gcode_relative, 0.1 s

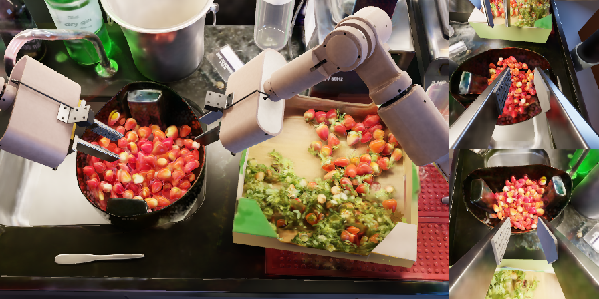R 502 36 132, 10 59 -80, 99 -17 0, 37. L 457 196 163, -6 -66 -74, -100 8 1, 32. Camera 66 18 896, 46 -2 -89, -4 -100 0

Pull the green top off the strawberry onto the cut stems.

M2
